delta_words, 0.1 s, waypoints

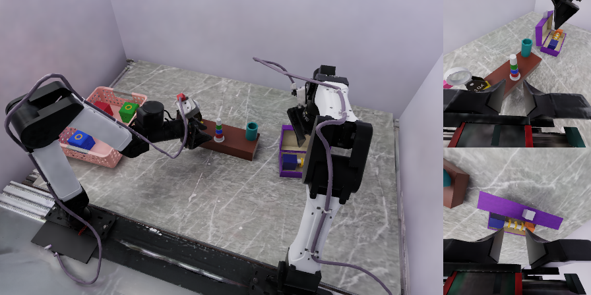R 261 694 583, -1 95 32, 96 -7 26, 52. L -54 694 618, 89 21 41, 41 2 -91, 43. Camera 799, 0 78 62, 100 1 0

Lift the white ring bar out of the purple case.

R left 17 near 12 tipnear 4 ccw 24 tipright 4 open 1 L near 1 tipaway 0 open 1
